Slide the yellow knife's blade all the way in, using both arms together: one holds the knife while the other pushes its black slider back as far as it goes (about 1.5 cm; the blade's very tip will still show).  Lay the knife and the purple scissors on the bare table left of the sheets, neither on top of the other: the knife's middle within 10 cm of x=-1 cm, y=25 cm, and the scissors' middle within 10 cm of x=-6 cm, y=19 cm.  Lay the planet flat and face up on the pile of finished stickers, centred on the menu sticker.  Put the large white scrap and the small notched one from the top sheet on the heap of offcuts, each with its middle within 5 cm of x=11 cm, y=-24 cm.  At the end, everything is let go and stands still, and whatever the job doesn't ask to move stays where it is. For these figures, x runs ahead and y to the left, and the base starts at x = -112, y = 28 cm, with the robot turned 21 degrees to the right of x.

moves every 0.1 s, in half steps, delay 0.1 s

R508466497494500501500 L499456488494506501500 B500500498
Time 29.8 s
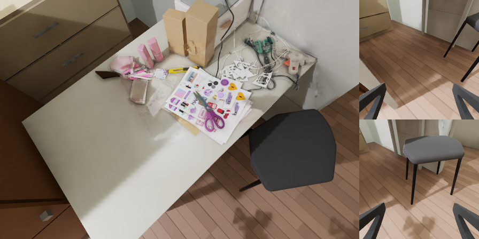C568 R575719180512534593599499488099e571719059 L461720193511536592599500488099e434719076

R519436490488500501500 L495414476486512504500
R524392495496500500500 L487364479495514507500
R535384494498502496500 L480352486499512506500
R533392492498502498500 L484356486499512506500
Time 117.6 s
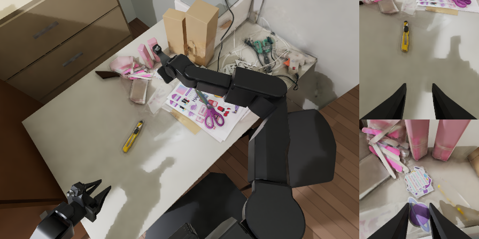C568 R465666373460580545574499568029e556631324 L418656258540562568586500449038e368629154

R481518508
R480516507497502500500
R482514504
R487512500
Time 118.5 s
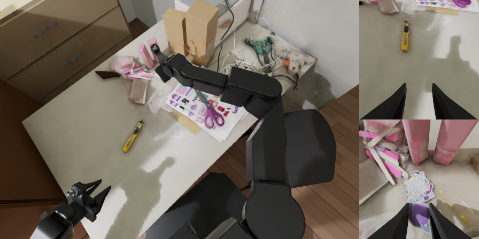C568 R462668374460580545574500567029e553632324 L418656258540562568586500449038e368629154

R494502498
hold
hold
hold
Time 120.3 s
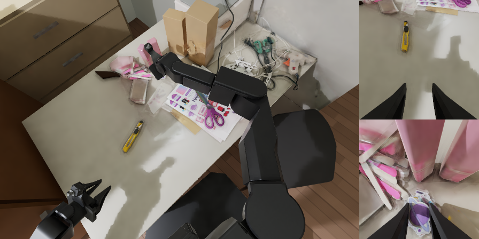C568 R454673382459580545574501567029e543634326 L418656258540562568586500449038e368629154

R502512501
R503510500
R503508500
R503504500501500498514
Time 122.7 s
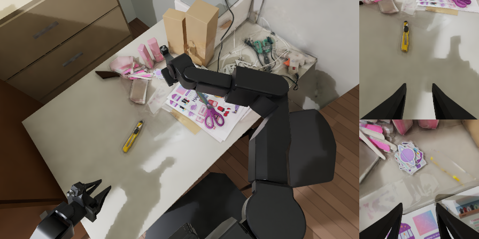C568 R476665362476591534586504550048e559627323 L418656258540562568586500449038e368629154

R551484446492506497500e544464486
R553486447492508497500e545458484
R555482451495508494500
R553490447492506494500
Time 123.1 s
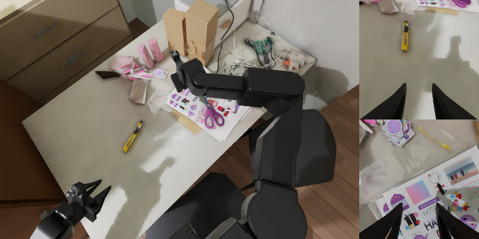C568 R487664352482594529590505543048e567622321 L418656258540562568586500449038e368629154

R551494446491506496500
R551492446492508497500
R553492447492508497500e540464477
R551494446491506496500e541462476
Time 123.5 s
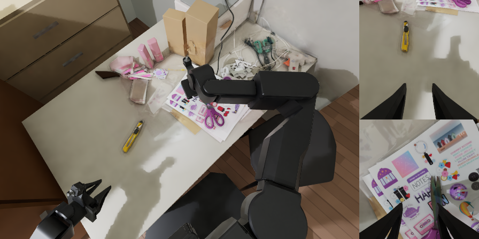C568 R497665341486597520593505536048e574619317 L418656258540562568586500449038e368629154

R556490452496508495500
R548500454492508497500
R540504457492504497500
R531498469495504496500e525476481
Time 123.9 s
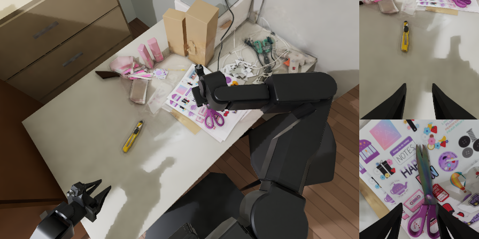C568 R507665333491598516595504530048e580615314 L418656258540562568586500449038e368629154

R528498473497504498500e521474483
R521492486501502498500
R513506490
R506514495
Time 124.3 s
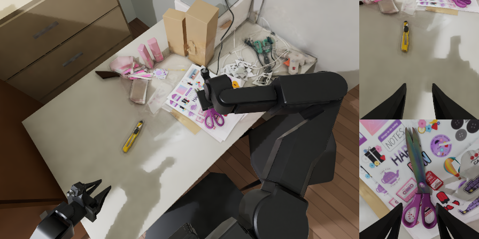C568 R510665330493599515596503528048e582612312 L418656258540562568586500449038e368629154

R504514495
R506514495e505488494
R504510495e506484492
R506502505
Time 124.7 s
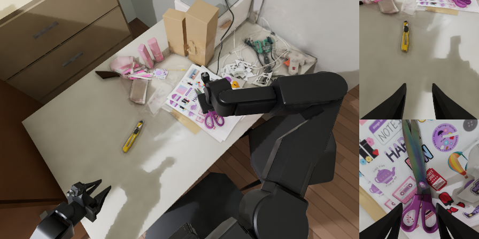C568 R511669329494599513596503528048e583612312 L418656258540562568586500449038e368629154

R503506500
R504504498
R504502495
R502498497
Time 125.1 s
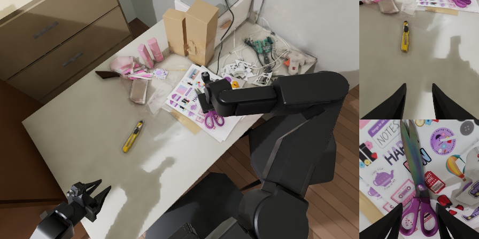C568 R511670330493599515596502528048e583612311 L418656258540562568586500449038e368629154

R502498497
R502498497
R502498497
hold
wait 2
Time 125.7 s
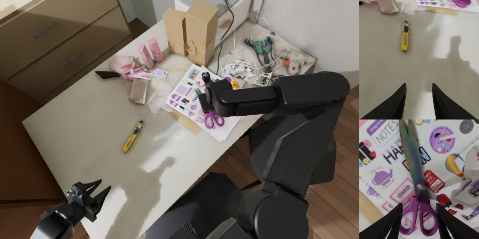C568 R511670329493599514596503528048e583612311 L418656258540562568586500449038e368629154

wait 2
R499510504
R500522507499498502500
R501528506
R503522510
R499514512
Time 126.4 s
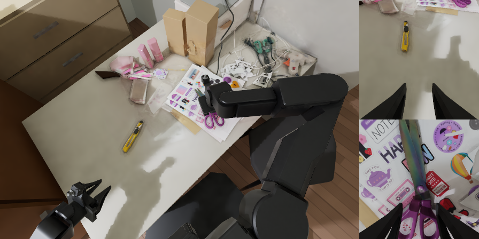C568 R511675329492599514595503530048e583614312 L418656258540562568586500449038e368629154

R500512510
R500506510
R501502508
R500500510
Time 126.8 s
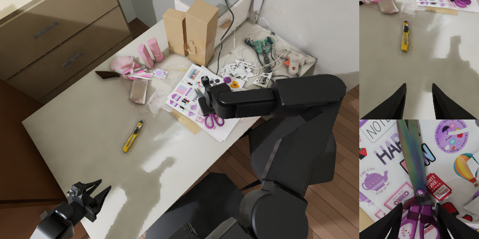C568 R511676329492599513595503530048e583615312 L418656258540562568586500449038e368629154

R500500510
R500500510503502500481
R500500507503502500481
R499502504500502500461
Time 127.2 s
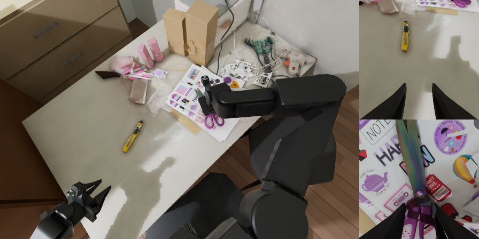C568 R511676330492599514596503529034e583615312 L418656258540562568586500449038e368629154

R499502504500500500466
R499500504500500500467
R500502500500500500467
hold
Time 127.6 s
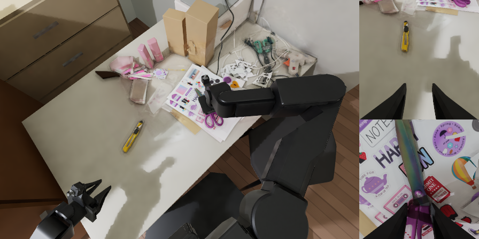C568 R511676330492599514596504529034e583615312 L418656258540562568586500449038e368629154

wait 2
R499494502
R498488503
R497476508
R496464512
R499446512e499460492
R498438506e498452489
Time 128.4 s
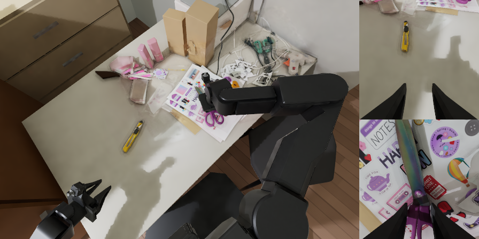C568 R512671331492599513596504528034e584612311 L418656258540562568586500449038e368629154

R495454506
R494484505
hold
hold
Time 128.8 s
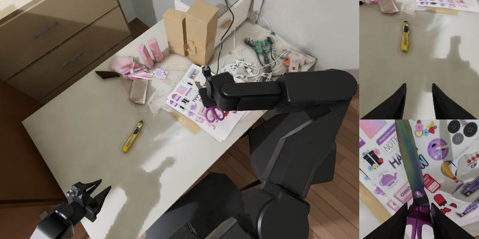C568 R511665332491599514596504528034e584608310 L418656258540562568586500449038e368629154

hold
hold
hold
hold
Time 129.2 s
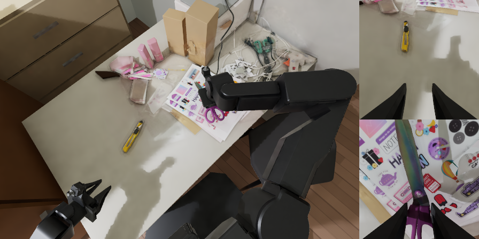C568 R511665332492599513596504529034e583608310 L418656258540562568586500449038e368629154

hold
R484500491500486500490
R472500481500470500490
R465502476501464498490
R466502472500464500490
R464502468498462499490
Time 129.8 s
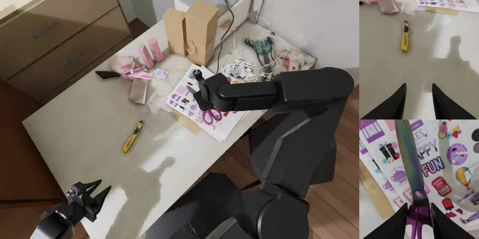C568 R504665329489599512587504550034e581606311 L418656258540562568586500449038e368629154

R466502469498464499490e482482504
R465500471500464500490e479480504
R466496472502464501490
R467498475502464501490
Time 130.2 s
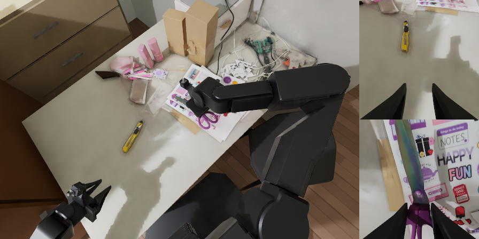C568 R497666324486599508570504571034e577604312 L418656258540562568586500449038e368629154

R466502472501464498490
R465504473501464498490
R465504473500464500490
R470506477498466499490
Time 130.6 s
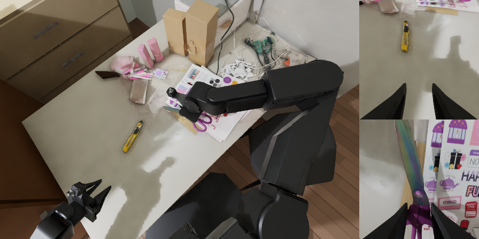C568 R489665318484599505548503588034e572603314 L418656258540562568586500449038e368629154

R467506480498468499490e470484507
R463504479499468502490e466482509
R464502478500466500490
R462500481502468501490
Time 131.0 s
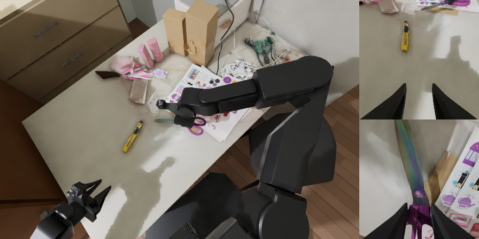C568 R483667312484599499523505597034e566601316 L418656258540562568586500449038e368629154

R459504479500468500490
R457506477499466502490
R457510477499466502490
R457508477499468502490
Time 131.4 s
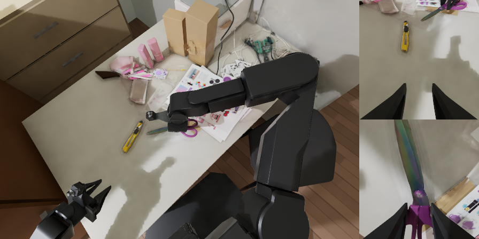C568 R475669307486599495497504600034e557600318 L418656258540562568586500449038e368629154

R453504476500466503490
R453504476500466503490e445490506
R453504476499468502490e444492505
R459510479500468500490
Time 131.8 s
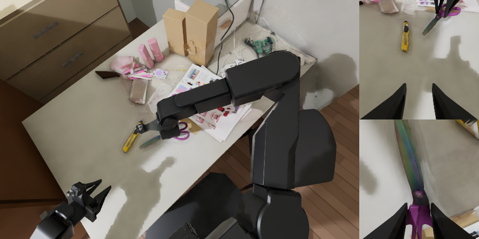C568 R466670302487599491470505595034e547599320 L418656258540562568586500449038e368629154

R457510480500470500490
R474508488497482500490
R473504489499480502490
R473502489500476503490
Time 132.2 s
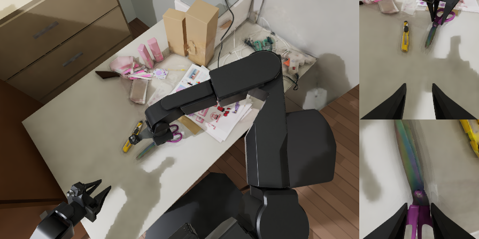C568 R461672299490599489452505588034e537599321 L418656258540562568586500449038e368629154

R474502488500482503490
R482506491498492503490
R490510497
R491512496
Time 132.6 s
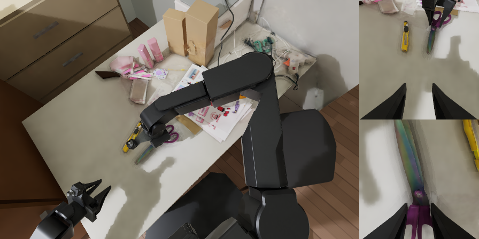C568 R458674297490599488445504584034e533600321 L418656258540562568586500449038e368629154

R492510491e488500499
R490510493
R497510498
R498508499
